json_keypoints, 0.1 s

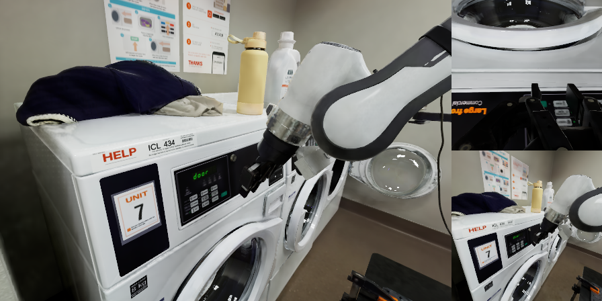R 461 42 -129, 40 5 -92, -1 100 5, 31. Camera 207 445 136, 60 -73 -34, -76 -65 6
{"arm": {"points": [413.8, 36.3, -19.3, 461.6, 16.4, -130.6, 461.1, 67.5, -128.2]}}

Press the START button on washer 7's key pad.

{"arm": {"points": [383.5, 37.0, -14.1, 431.6, -3.2, -126.4, 431.5, 88.9, -121.5]}}
